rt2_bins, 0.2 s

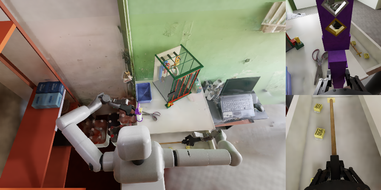R 184 -376 -64, -2 84 -54, 100 3 0, 18. L 375 22 148, -27 -87 -42, -95 30 0, 30. Camera -133 -25 1241, 52 -1 -85, -5 -100 -1

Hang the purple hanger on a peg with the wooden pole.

0 129 137 130 136 129 126 255 128 128 128 128 128 128 255
